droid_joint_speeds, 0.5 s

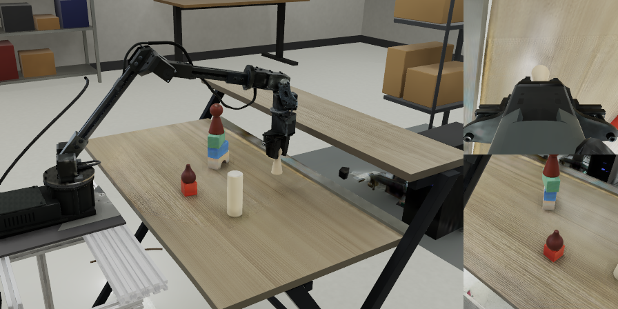R joints -13 38 -29 0 81 58, 428 -106 84, 0 0 -100, -96 -27 0, 19. Camera -170 -907 498, 47 79 -39, 86 -51 1

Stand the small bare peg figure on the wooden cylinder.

[-0.11, -0.24, 0.21, 0.01, -0.05, -0.13, 1.00]
